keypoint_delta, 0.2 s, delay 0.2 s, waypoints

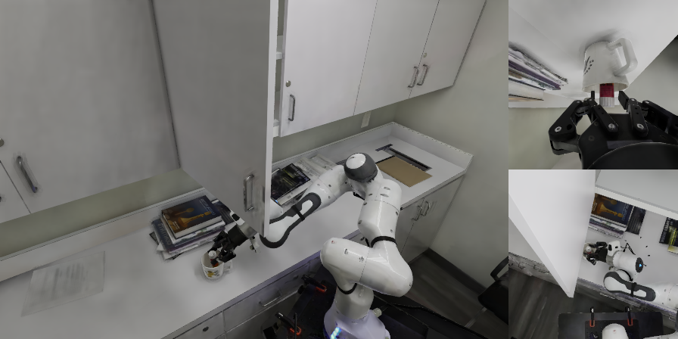R -171 952 772, -75 59 -31, 34 -6 -94, 54. Camera 1056, 0 56 83, 100 0 0

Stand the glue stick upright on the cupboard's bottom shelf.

R499501500518497451482504550
